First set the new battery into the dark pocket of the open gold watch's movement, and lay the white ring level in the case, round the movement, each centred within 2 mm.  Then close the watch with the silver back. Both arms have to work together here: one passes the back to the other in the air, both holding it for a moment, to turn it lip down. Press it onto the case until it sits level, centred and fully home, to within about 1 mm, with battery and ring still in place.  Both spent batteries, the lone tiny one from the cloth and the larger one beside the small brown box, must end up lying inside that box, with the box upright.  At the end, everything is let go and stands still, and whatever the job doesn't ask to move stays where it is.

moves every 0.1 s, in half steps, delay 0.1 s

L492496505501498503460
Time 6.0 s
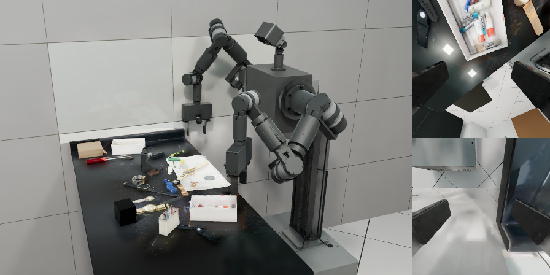C520 R486695799497600499407497464086e517564771 L531674596501600501538499593087e572645579

L486490508500498506460
L469482520500494513472e501474485
L454478532501490520485e500466483
L437484543502490524493
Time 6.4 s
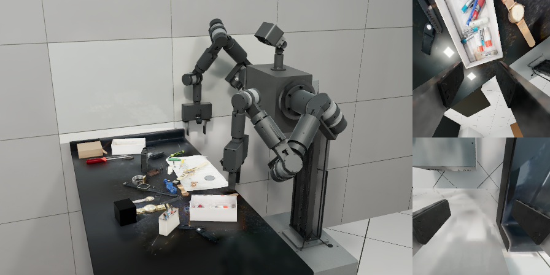C520 R486695799497600499407497464086e517564771 L524671601492600502533501594039e570644579

L423492552503490527500
L416498559503488527500
L416500560503488527500
L418502561502488529500
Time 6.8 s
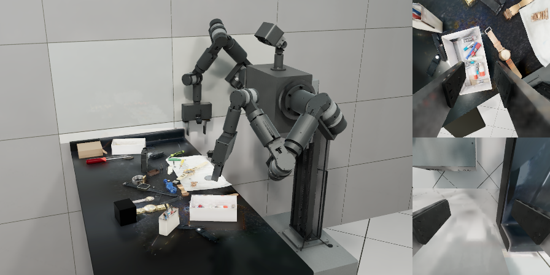C520 R486695799497600499407497464086e517564771 L506671613472596503524504597037e565645584

L418502559502488529500
L416502559503488527500
L416502560505488527500
L416506560503488527500
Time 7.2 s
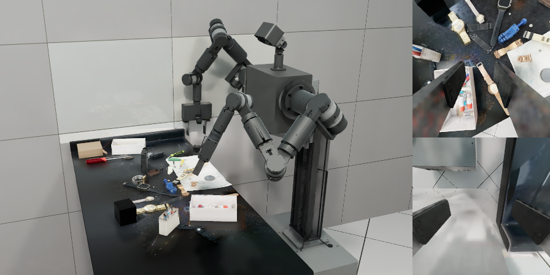C520 R486695799497600499407497464086e517564771 L487671627452588502514505599037e560650592

L416508559503488527500
L419514557502488529500
L419522557503488527500
L422530556503488527500
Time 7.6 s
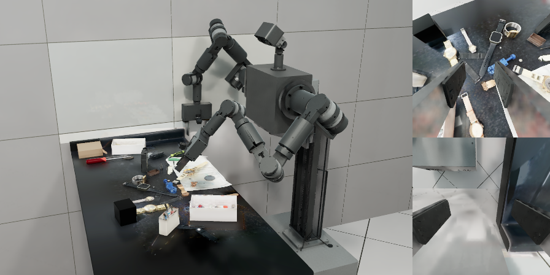C520 R486695799497600499407497464086e517564771 L469674640435576499504504600037e558657603

L424534555503488527500
L429538553504488525500e508556577
L433538550502490522500e512554583
L450530537503492516500
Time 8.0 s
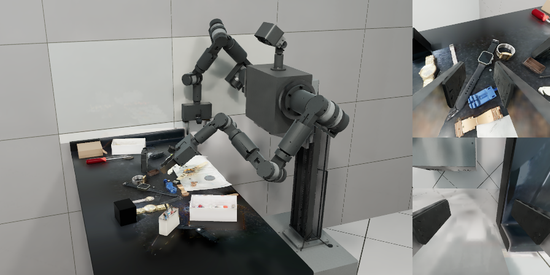C520 R486695799497600499407497464086e517564771 L453682652422563495495501600037e558665615

L465520525501494513500
L477512515499496508500
L486510508499498504500
L494502500e506510517
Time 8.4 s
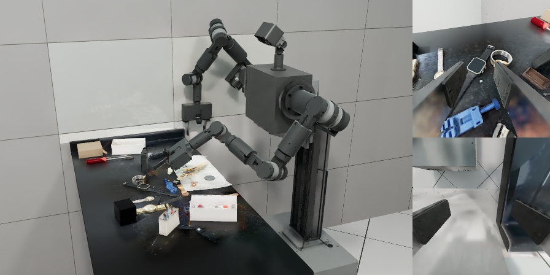C520 R486695799497600499407497464086e517564771 L448685656418557493492500600037e559669622

L500500496e508510514
hold
hold
L501500496
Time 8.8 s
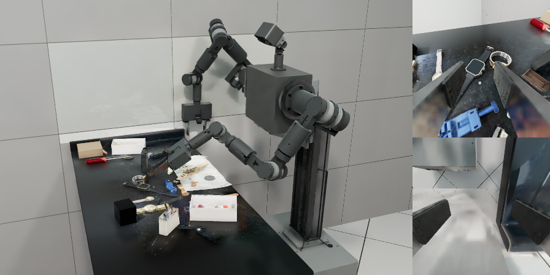C520 R486695799497600499407497464086e517564771 L448685656418557493491500600037e559670624

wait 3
L494510498500500500476
L490520498500500500476
L486534497500500500491
L484548496
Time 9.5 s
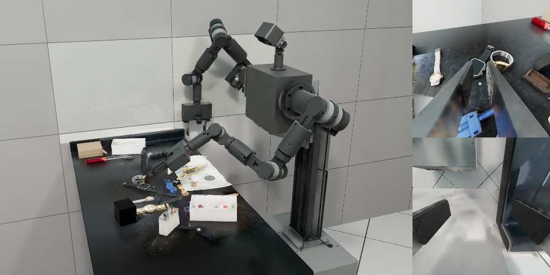C520 R486695799497600499407497464086e517564771 L446689656418557493492500600016e560670624

L492540499
L498528499
L500516500
L500508500e507508511
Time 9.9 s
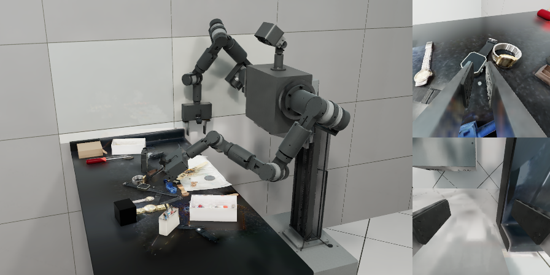C520 R486695799497600499407497464086e517564771 L445696655418557493492500600015e561672625

L500504500e506508513
L500504500
L500504500
L500504500
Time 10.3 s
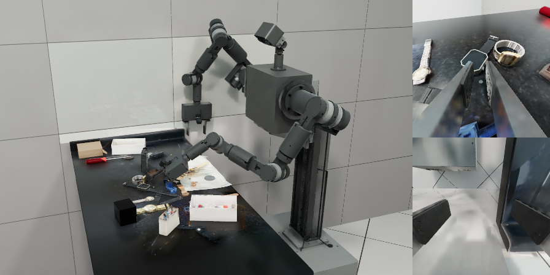C520 R486695799497600499407497464086e517564771 L445696655418557493492500600015e562673626

L500504500
L500504500
L500504500
L500504500
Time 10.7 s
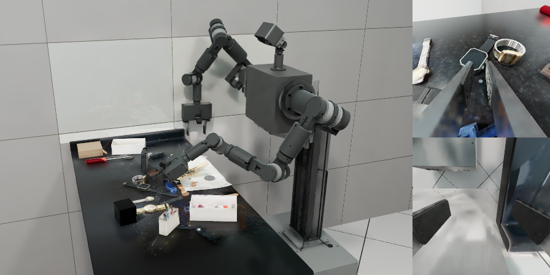C520 R486695799497600499407497464086e517564771 L445697655418557493492500600015e562673626

L500504500
L500504500
L500504500
L500504500
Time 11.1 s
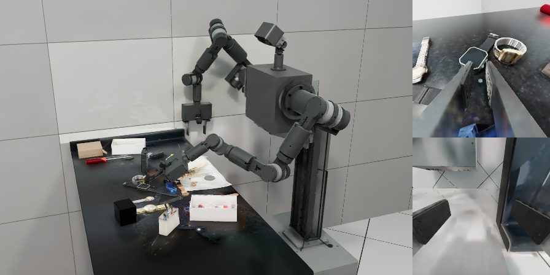C520 R486695799497600499407497464086e517564771 L444698655418557493492500600015e563673626

hold
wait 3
L500502500
L500504500
L500504500
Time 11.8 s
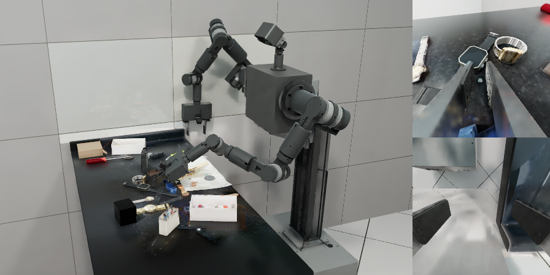C520 R486695799497600499407497464086e517564771 L444699655418557493492500600015e563673626

L502506501
L502506501
L500504500
L500504500
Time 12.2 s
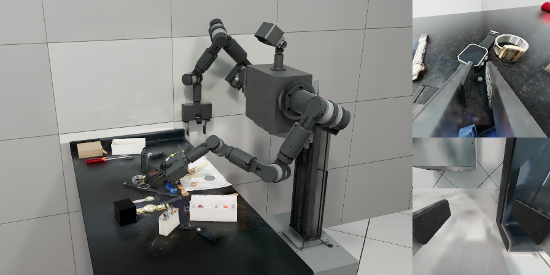C520 R486695799497600499407497464086e517564771 L445699655418557493492500600015e563674626

L500504500
L500506500
L500506500
L500506500
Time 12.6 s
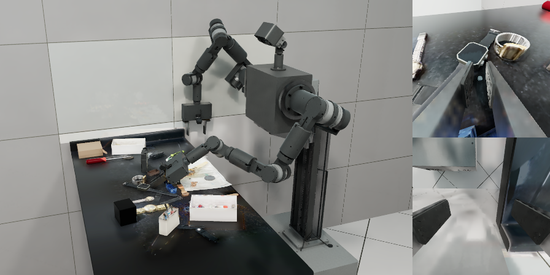C520 R486695799497600499407497464086e517564771 L445700655418557493492500600015e563674626

L500504500
hold
hold
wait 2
L500500500500500500493
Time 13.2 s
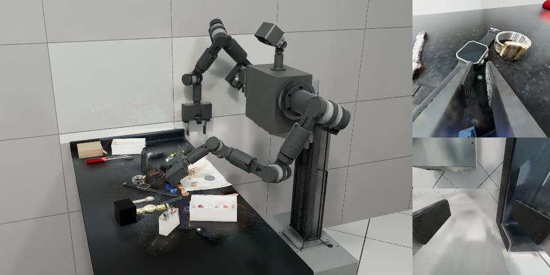C520 R486695799497600499407497464086e517564771 L445701655418557493492500600015e564674626

L500500500500500500493
hold
hold
hold
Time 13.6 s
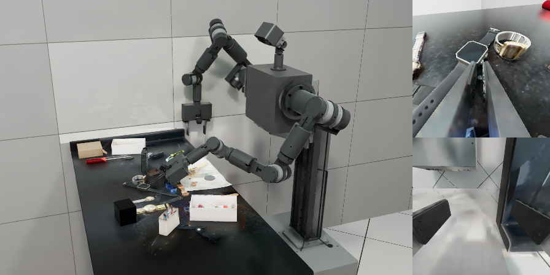C520 R486695799497600499407497464086e517564771 L445701655418557493492500600007e563674626

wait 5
L500490500
L500478500
L509458510500508500500
L519444518500516500500
L531456526500520500500
